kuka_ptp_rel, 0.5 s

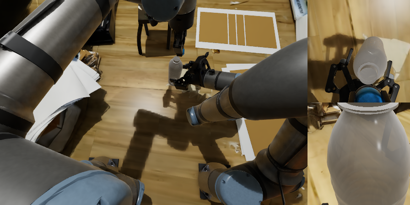R joints -71 -118 -142 43 124 -24, 469 -64 105, 43 75 -50, 87 -50 0, 87. L joints -107 -98 -88 -87 83 -96, 463 -67 279, -9 -10 -99, 98 -20 -7, 31. Camera 80 -5 757, 34 5 -94, 5 -100 -3

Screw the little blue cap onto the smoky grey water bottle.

R: PTP_REL {A1 0.37, A2 -0.53, A3 0.29, A4 0.40, A5 -0.30, A6 0.27}
R: GRIP(87.2)
L: PTP_REL {A1 -1.49, A2 0.14, A3 -1.02, A4 2.16, A5 2.85, A6 -1.22}
L: GRIP(0.2)
